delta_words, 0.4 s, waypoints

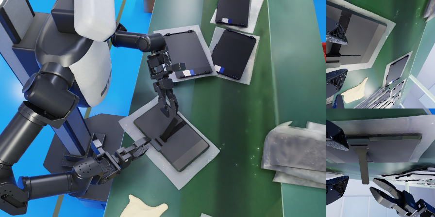R -64 1150 534, 73 30 62, 23 -96 19, 52. L 38 1121 663, 26 46 -85, -60 -61 -52, 49. Camera 1242, 0 85 53, 100 0 0

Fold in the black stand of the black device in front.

R right 4 down 4 away 2 tipright 1 close 1 L right 4 down 4 near 10 tipaway 0 close 1
